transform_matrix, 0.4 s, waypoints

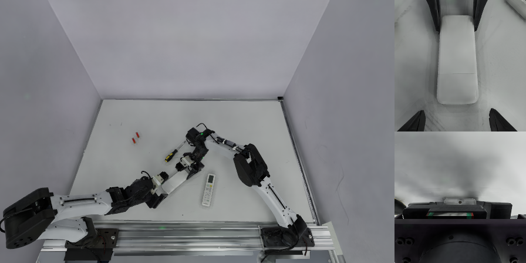R 282 32 15, -50 56 -67, -74 -68 -1, 54. L 188 137 44, 44 -48 -76, -74 -68 0, 69. Camera -116 -25 964, 56 -1 -83, -1 -100 0
right matrix: 0.458 -0.737 -0.497 0.282 -0.483 -0.676 0.557 0.032 -0.746 -0.014 -0.666 0.015; gripper: 0.054
left matrix: 0.516 -0.738 0.435 0.188 -0.564 -0.675 -0.476 0.137 0.645 0.000 -0.764 0.044; gripper: 0.069

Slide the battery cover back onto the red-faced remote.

right matrix: 0.450 -0.738 -0.502 0.280 -0.482 -0.675 0.559 0.030 -0.751 -0.010 -0.660 0.020; gripper: 0.013
left matrix: 0.525 -0.735 0.430 0.185 -0.573 -0.679 -0.459 0.140 0.629 -0.005 -0.777 0.048; gripper: 0.070
